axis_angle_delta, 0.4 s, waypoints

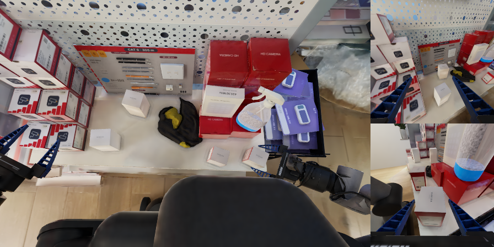R 237 -260 72, 34 86 -37, 93 -37 0, 89. L 243 421 321, 90 -36 -25, -37 -93 0, 101. Camera 145 21 838, 28 1 -96, 4 -100 0

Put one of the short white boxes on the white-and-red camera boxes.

right position: -0.1 0.0 -0.1; rotation: 0.00 0.15 -0.99 0.5; gripper: 9.2
